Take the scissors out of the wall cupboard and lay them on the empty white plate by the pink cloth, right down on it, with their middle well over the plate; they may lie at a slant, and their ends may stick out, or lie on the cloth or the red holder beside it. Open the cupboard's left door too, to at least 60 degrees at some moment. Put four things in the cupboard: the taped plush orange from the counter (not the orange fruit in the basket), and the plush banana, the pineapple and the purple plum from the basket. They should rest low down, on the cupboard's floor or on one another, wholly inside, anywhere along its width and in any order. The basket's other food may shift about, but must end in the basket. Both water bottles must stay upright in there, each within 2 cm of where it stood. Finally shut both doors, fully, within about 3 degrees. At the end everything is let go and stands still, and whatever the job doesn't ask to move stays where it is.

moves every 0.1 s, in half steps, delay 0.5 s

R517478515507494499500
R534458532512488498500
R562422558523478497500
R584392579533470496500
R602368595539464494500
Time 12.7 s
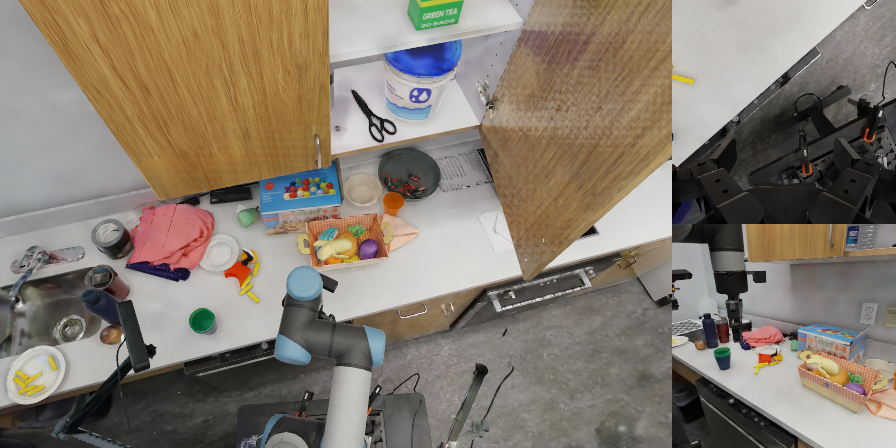C562 R483781327498600501590502457085

R613354604545460495500
R619346609546458494500
R622344613546456494500
R622342613546456494500
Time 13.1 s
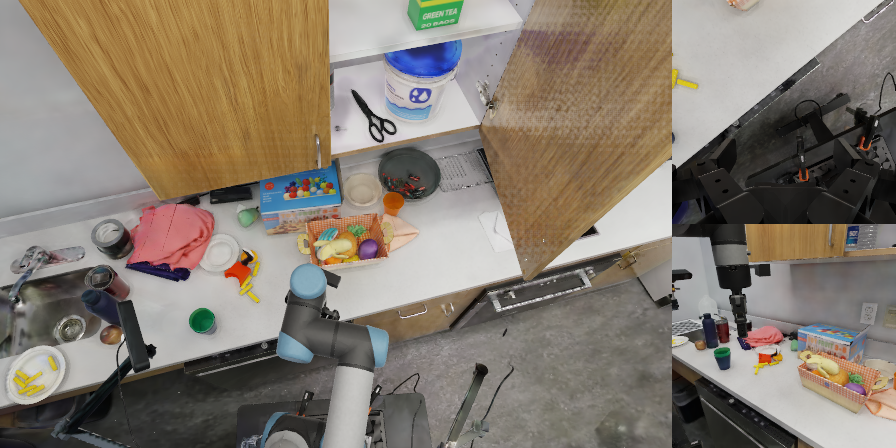C562 R486777331498600505592504461085

R623342614546456494500
R623342617546456494500
R621344618546456494500
R614348629547454495495
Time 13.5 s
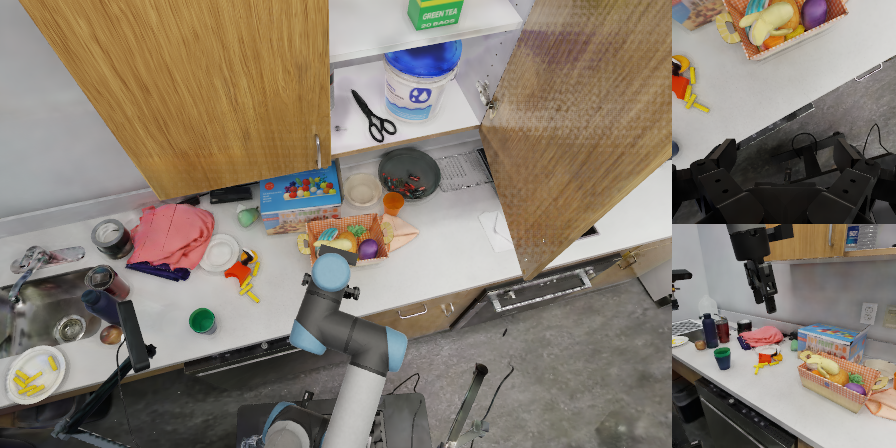C562 R499760343498597523597507478085

R611352637546454496495
R599360651546454499487
R589368662544454500488
R577380675542452505482
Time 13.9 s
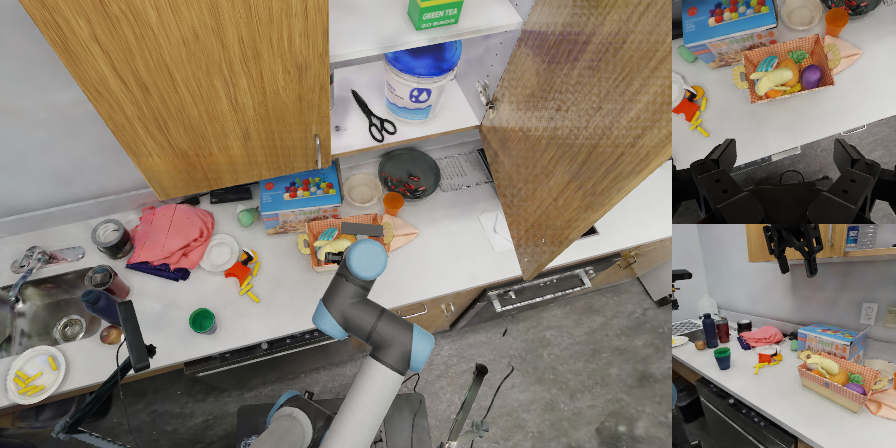C562 R513741357494591540600507498085

R566388683539452507482
R552402695536452510477
R541412701534454511478
R529430685529458510479
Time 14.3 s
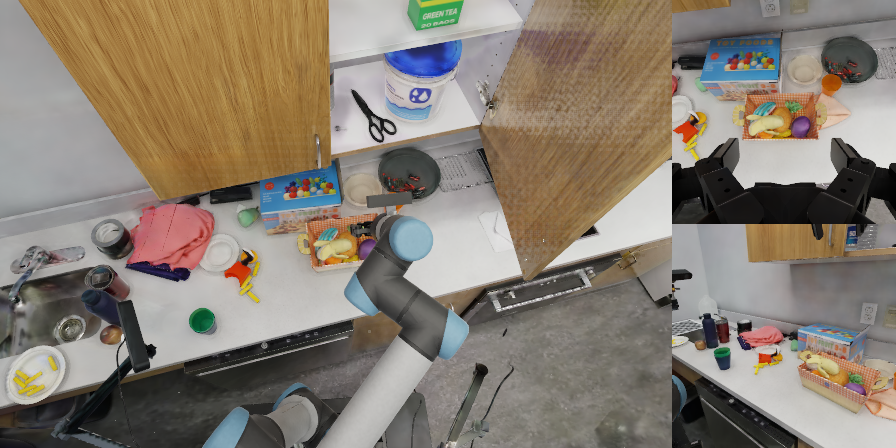C562 R526723373486582555598504518080

R519444667525464508481
R510464621516474507492
R506480577509484505493
R501492543505490503500
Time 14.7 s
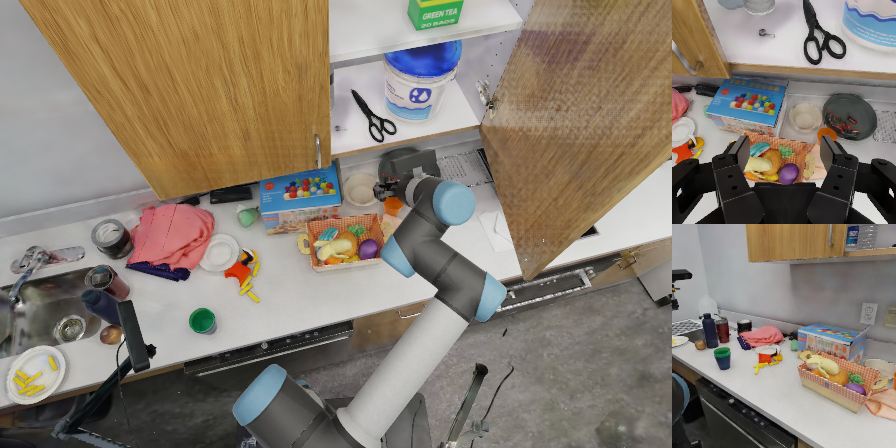C562 R534708395472571564592502538061

R499498521
R498502510
R498502504
R497504503
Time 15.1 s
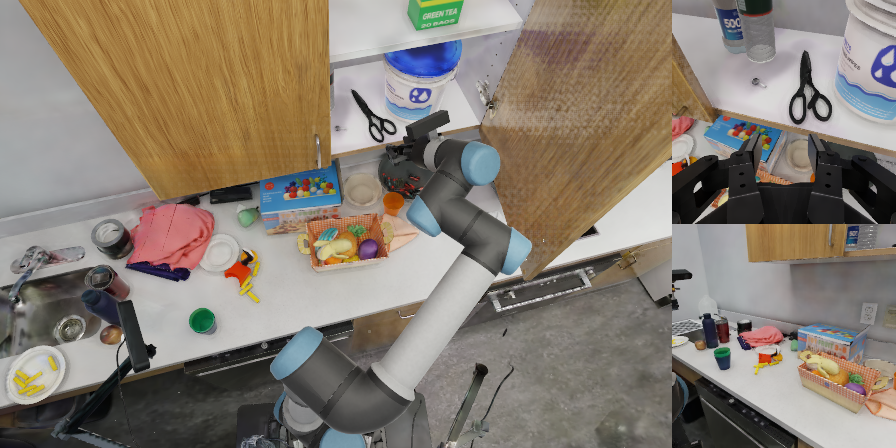C562 R538701415460563566586500552041

R498502501
hold
hold
hold
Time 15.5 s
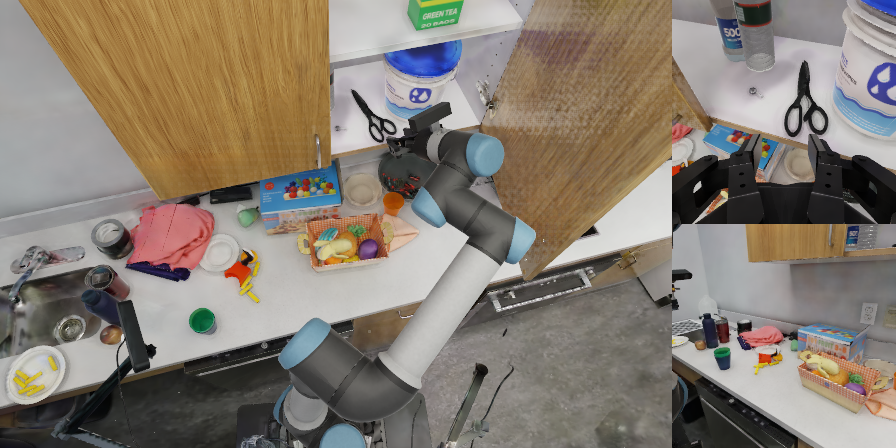C562 R538700419457562566584500554042

hold
R492508525500508500500
R481516549500514500500
R468528585500522500500
R460538612500528500500
R452544631500532500500
R448548642500534500500
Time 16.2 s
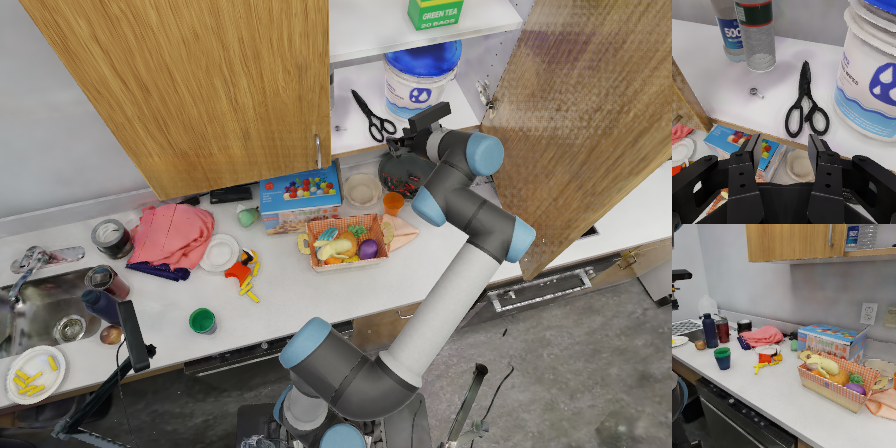C562 R537700420457561566584500555042

R448546637500534500500
R451542627500532500500
R464530593500524500500
R477518560500516500500
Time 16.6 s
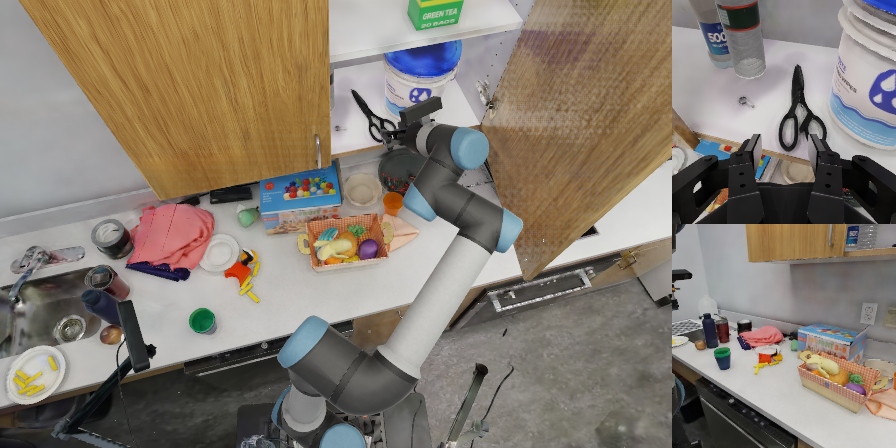C562 R534702428462562569588500548042

R488510533500508500500
R495504517
R499502508
R501502504
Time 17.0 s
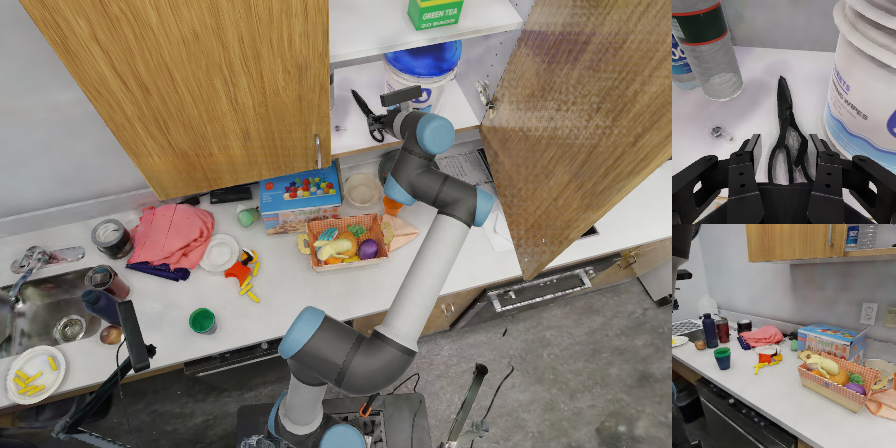C562 R528708444472562573593500536042

hold
hold
hold
hold
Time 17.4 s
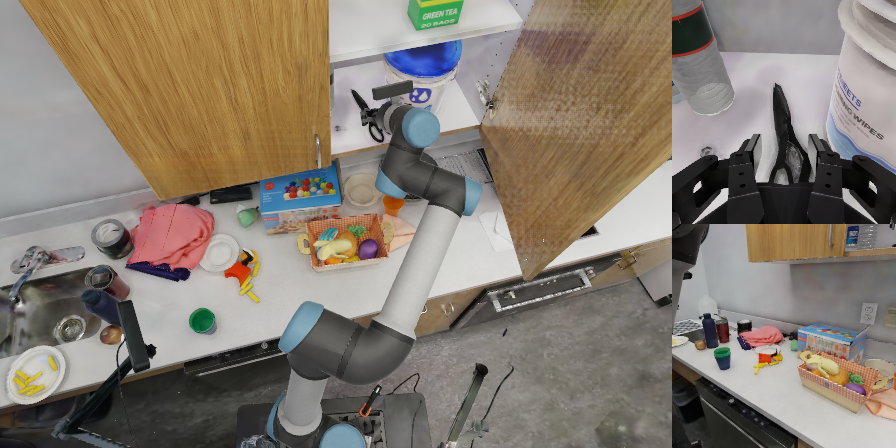C562 R526710450475562574595500531042

R494520515500506500500
R490540532500512500500
R485560548500512500500
R482574561500510500500
R484570557
R485562551
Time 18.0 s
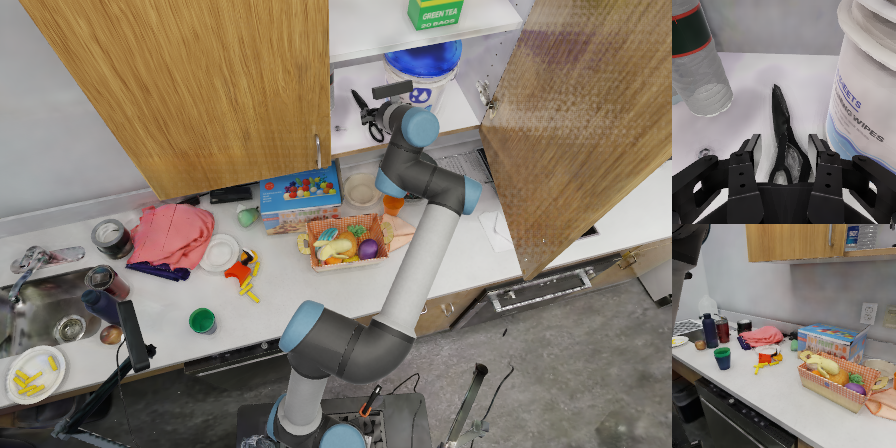C562 R526710450476562575595500531042

R489546534
R492530522
R496518511
R497512505
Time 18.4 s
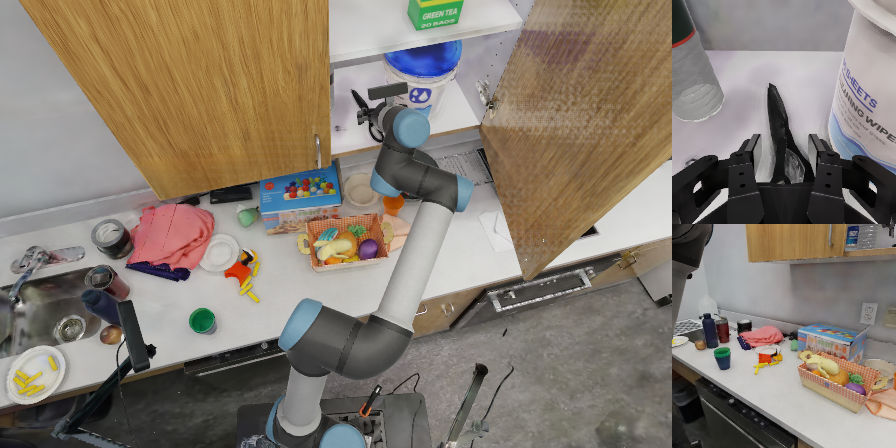C562 R525716455479562576596500527042

R498508501500500500460
R498506501500500500460
R500504500500500500460
hold
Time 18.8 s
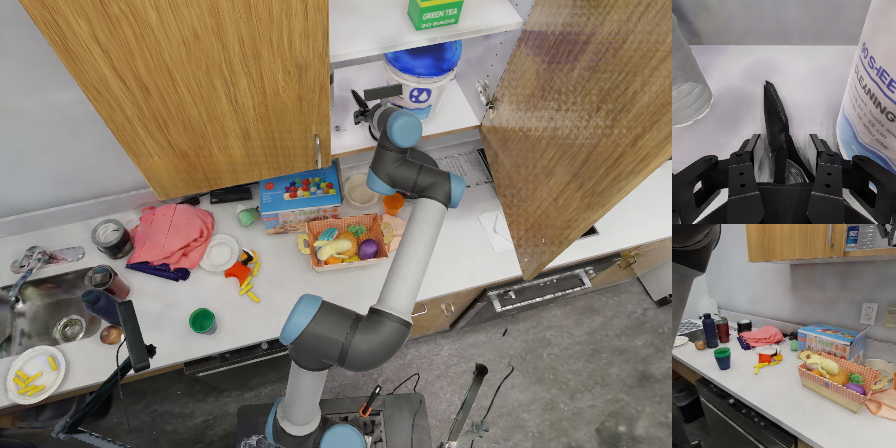C562 R523721460480562576597500526042

R500502500498500501473
R500502500498500501473
R500502500498500501473
hold
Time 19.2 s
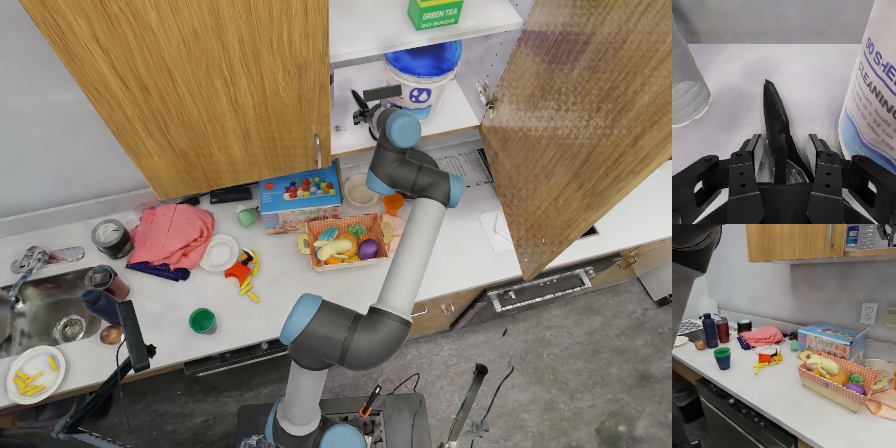C562 R523722461480562576597500526034

hold
hold
hold
hold
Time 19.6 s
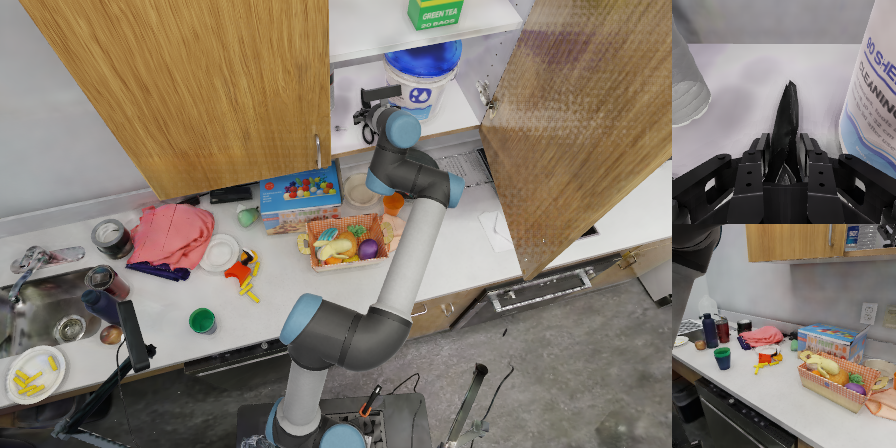C562 R523722461480562576597500526027

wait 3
R504478492
R505456483
R516438446
R525424410
R537430365
R547442329
R551456305
R553468288
R548478282499500498490
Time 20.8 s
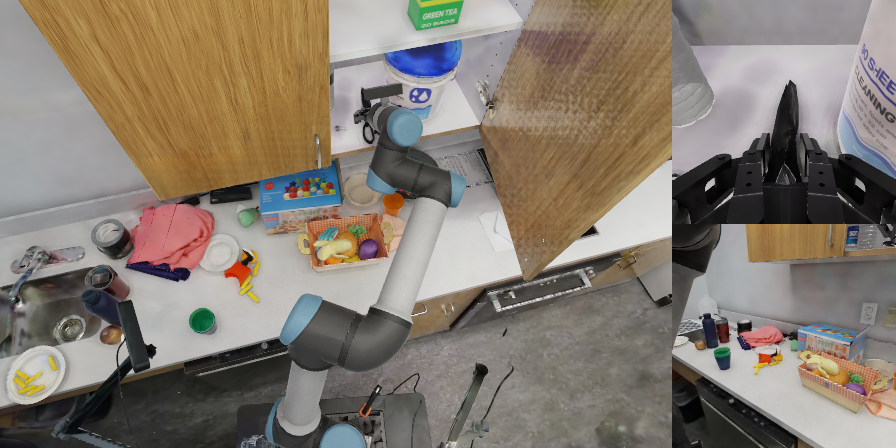C562 R523720459480562575597501526027

R542488276495500497490
R527504275489500496490
R513520277485500494490
R479552296483498495490
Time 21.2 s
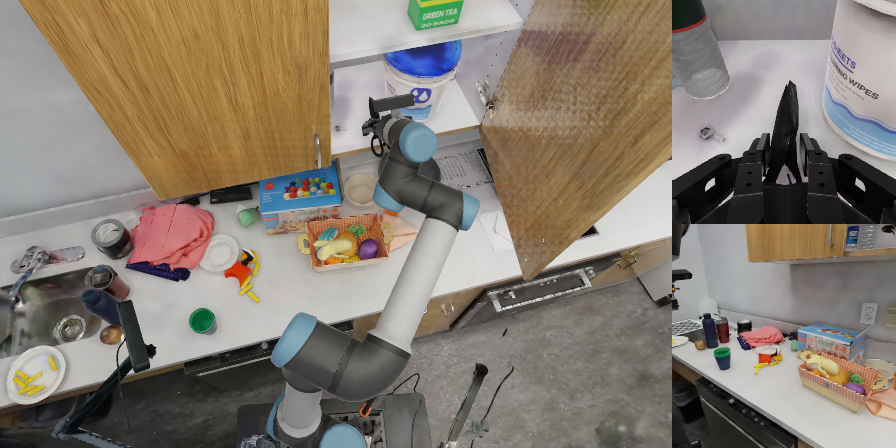C562 R528713441479562575597501526026

R450580317483498495490
R418610353486496496490
R394632385489494496490
R377646411492494496490
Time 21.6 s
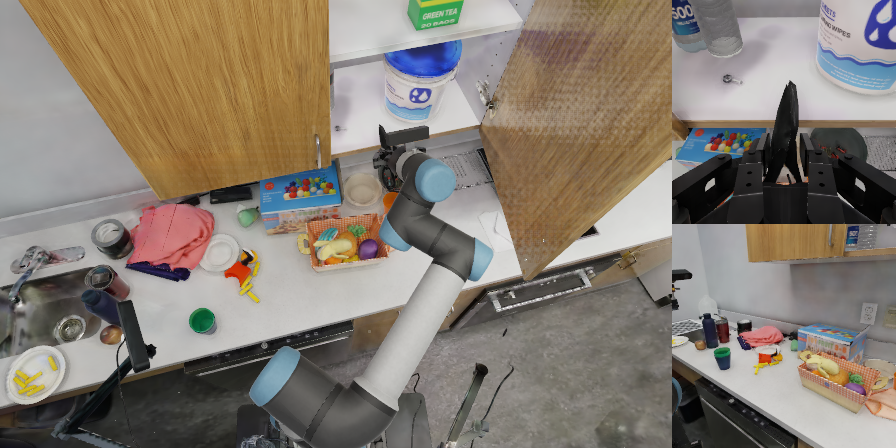C562 R534712414480565574597501526026

R367654430495494497490
R358656445
R354656456
R349654465499500498490
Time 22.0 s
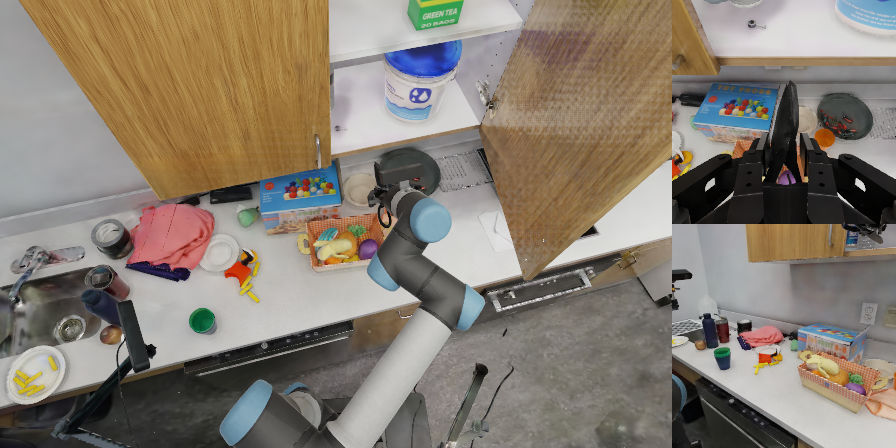C562 R529722392480570569596501527026

R344652472499502498490
R340646480499506498490
R335642487499510498490
R331638495499514498490
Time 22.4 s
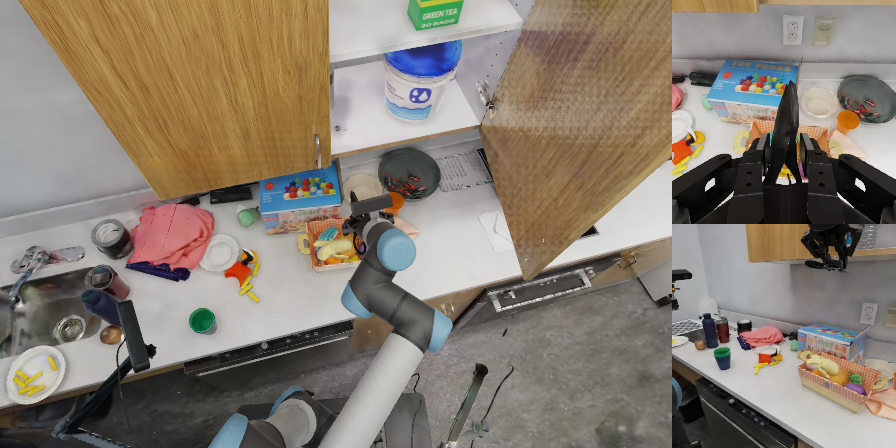C562 R514741383480572566596501529026

R328634503499518498490
R324630511499522498490
R320624519497524500490
R318620526498526501490
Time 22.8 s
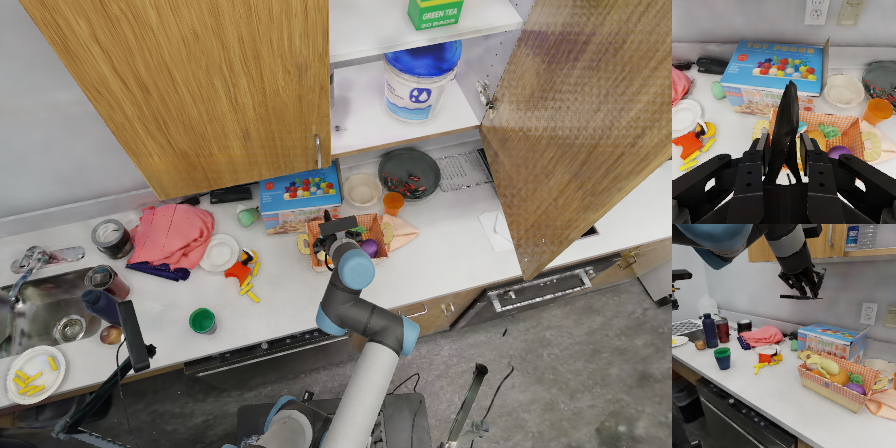C562 R495760380480573565596501528026

R316616533498528501490
R314616534500530500490
R314612537500532500490
R314612540500532500490
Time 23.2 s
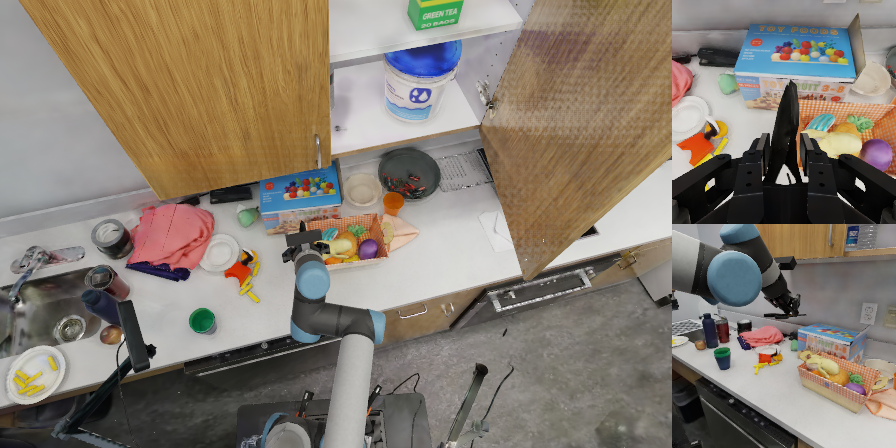C562 R474777380486574565598500522026

R312612541500532500490
R316612543500530500490
R320612545500530500490
R331612549500526500490
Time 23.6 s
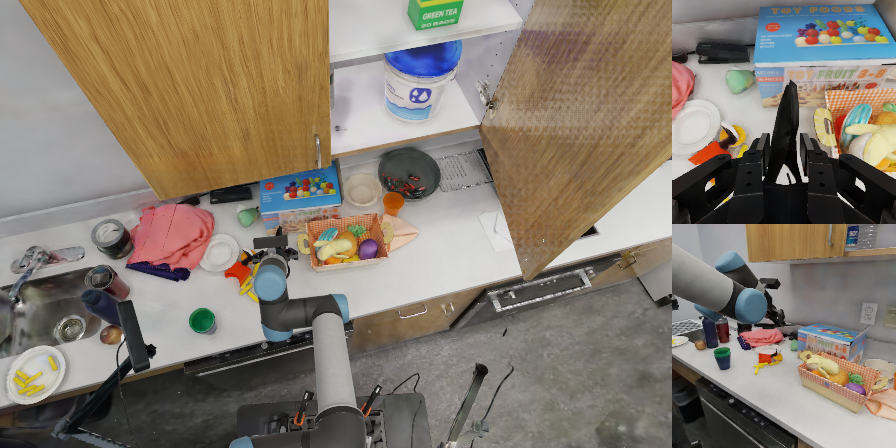C562 R453792384493576565599500510027

R343612554500522500490
R360612559500518500490
R374612563500514500490
R392608567500510500490
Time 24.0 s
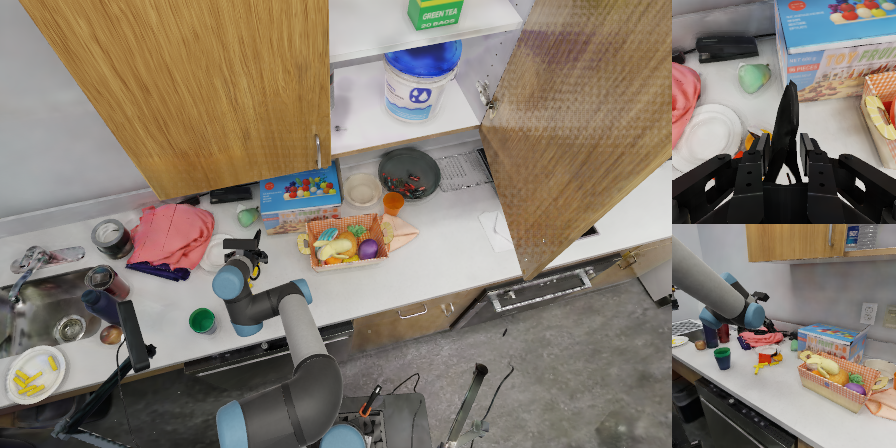C562 R431806389502576565600500497027

R403606568500508500490
R417602569
R426598567
R446584554
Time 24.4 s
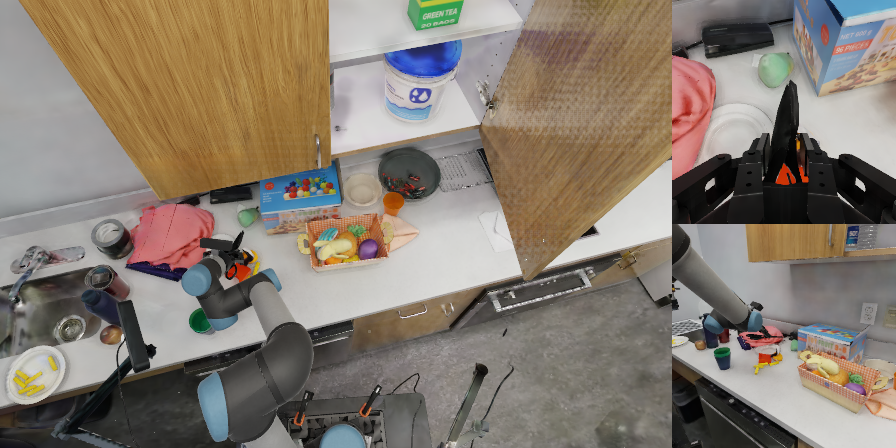C562 R412820395509576564599500487027

R463572537
R479548525
R489528514
R493514511500500500521
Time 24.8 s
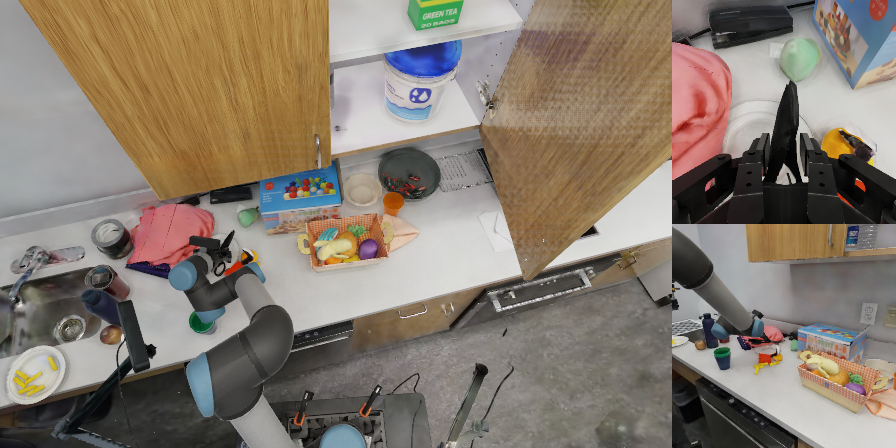C562 R400833403511577563599500483027

R495504507500500500521
R497500505500500500521
R498498504500500500521
R498498501500500500514
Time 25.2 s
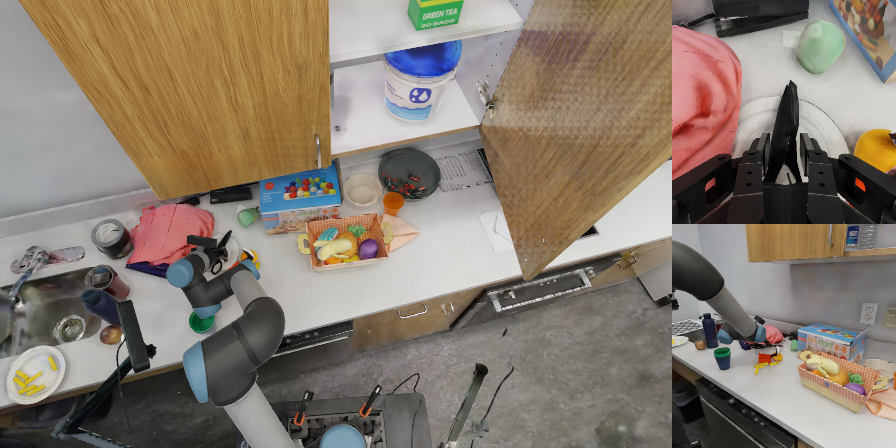C562 R395843407511577563598500483027

hold
hold
hold
hold
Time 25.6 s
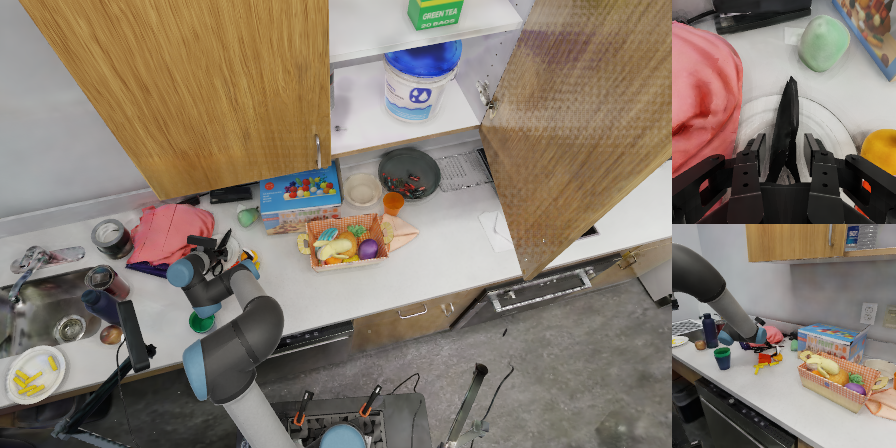C562 R394844408512577563598500483041

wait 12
R502472496
R502448490
R522416480491498502500
R542392469480494504500
R576418467458488505512
R605450467441484506512
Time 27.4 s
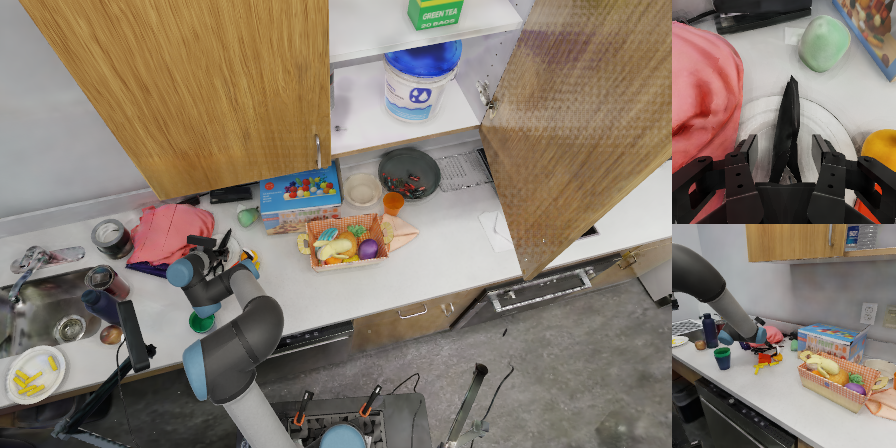C562 R394844408512577563598499483048

R626484468427480508519
R638508471419478508519
R628518474427480508512
R613518478434482507511
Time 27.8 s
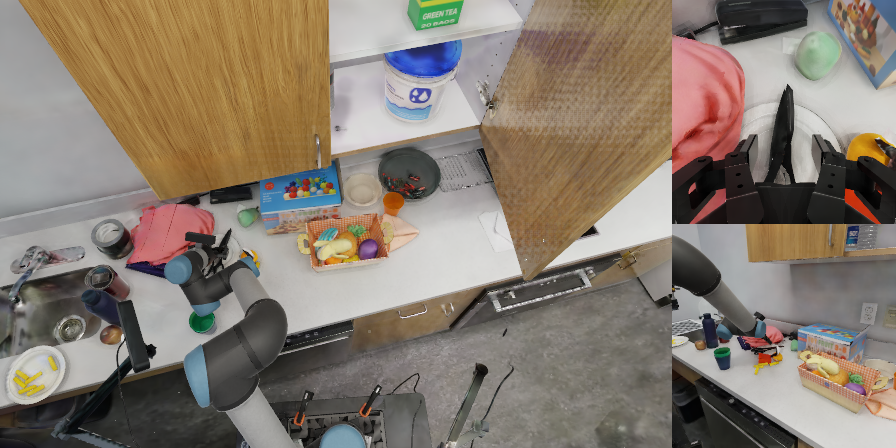C562 R396835406510579561599500484048

R580512484454488506505
R552506491470494504500
R529502497484496503500
R516500500491498502500
